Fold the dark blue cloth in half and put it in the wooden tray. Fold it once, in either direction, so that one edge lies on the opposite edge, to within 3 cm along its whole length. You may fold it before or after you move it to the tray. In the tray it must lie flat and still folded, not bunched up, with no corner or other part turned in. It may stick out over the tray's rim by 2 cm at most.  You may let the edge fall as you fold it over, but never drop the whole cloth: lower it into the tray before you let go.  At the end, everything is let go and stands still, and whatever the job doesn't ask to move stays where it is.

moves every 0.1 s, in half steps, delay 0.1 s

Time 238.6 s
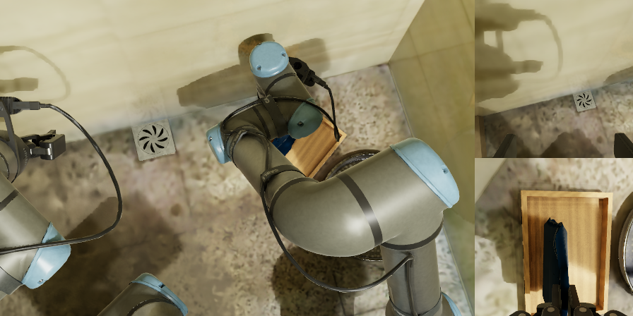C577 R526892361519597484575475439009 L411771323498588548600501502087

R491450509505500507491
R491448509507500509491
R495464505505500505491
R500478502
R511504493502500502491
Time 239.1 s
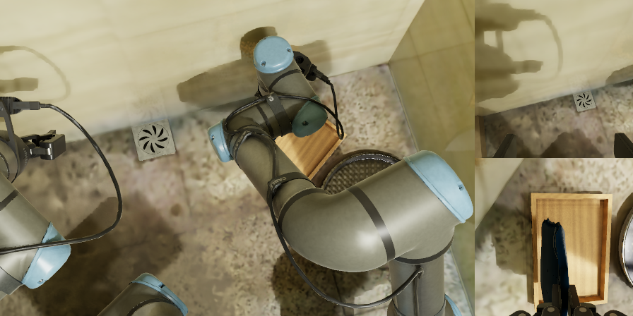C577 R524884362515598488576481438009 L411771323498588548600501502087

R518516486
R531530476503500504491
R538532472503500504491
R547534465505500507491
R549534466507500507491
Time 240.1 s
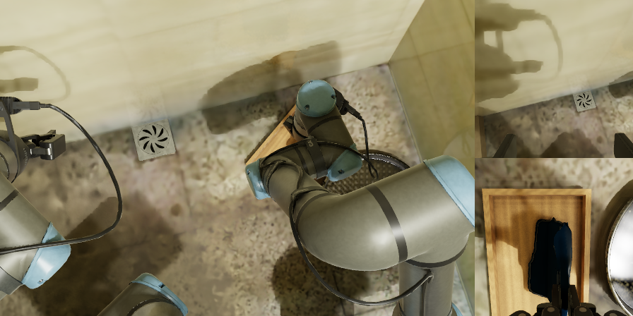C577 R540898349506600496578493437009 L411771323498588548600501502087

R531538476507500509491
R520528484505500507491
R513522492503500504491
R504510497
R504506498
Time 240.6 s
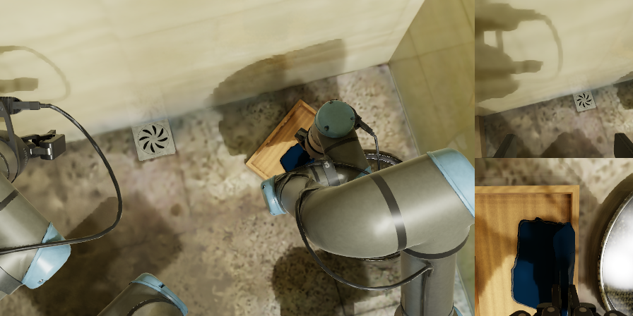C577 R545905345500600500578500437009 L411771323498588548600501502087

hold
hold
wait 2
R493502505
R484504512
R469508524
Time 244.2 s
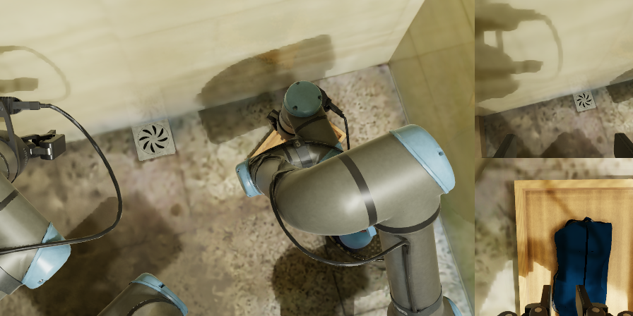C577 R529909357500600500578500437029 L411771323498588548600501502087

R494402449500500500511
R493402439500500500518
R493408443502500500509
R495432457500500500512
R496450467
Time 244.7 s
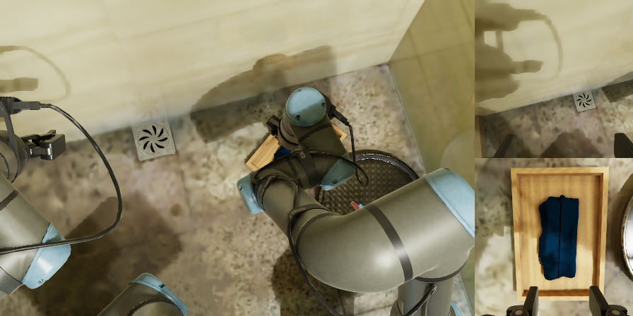C577 R528888346500600500578499437051 L411771323498588548600501502087

R496476485
R497488494
hold
hold
hold
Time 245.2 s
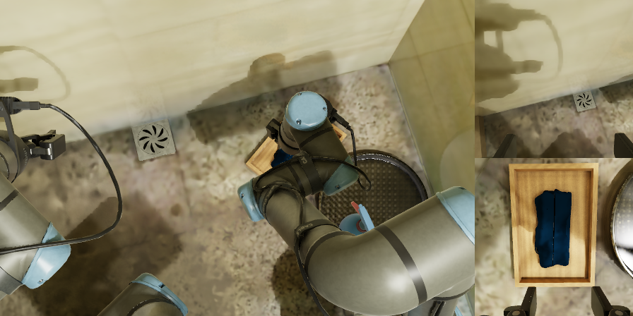C577 R528884343501600499578499437054 L411771323498588548600501502087

hold
hold
hold
hold
hold
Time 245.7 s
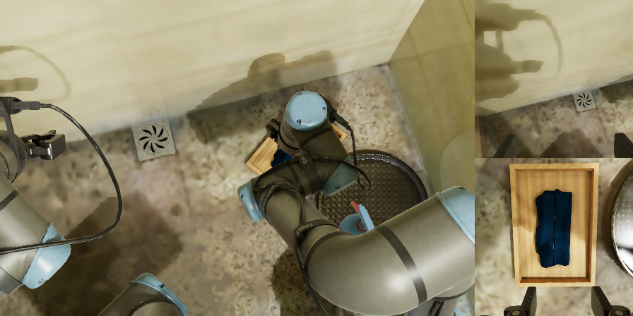C577 R528884343500600500578499437054 L411771323498588548600501502087

hold
hold
hold
hold
hold
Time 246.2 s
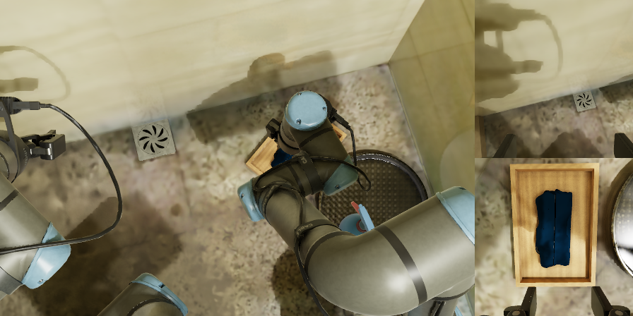C577 R528884343500600500578499437054 L411771323498588548600501502087

done
